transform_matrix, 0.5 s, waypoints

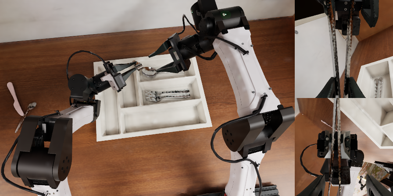R 446 -55 245, -1 83 -56, -73 -39 -56, 47. L 470 11 194, 33 -94 13, -76 -34 -56, 14. Camera 162 9 756, 32 -5 -95, -11 -99 1
right matrix: 0.685 -0.729 -0.012 0.446 -0.400 -0.389 0.830 -0.055 -0.610 -0.563 -0.558 0.245; gripper: 0.047
left matrix: -0.565 -0.756 0.329 0.470 -0.086 -0.342 -0.936 0.011 0.820 -0.557 0.128 0.194; gripper: 0.014

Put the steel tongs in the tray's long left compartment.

right matrix: 0.668 -0.744 0.015 0.441 -0.390 -0.332 0.859 -0.059 -0.634 -0.579 -0.512 0.273; gripper: 0.048
left matrix: -0.605 -0.740 0.294 0.466 -0.068 -0.320 -0.945 0.003 0.793 -0.592 0.144 0.207; gripper: 0.000
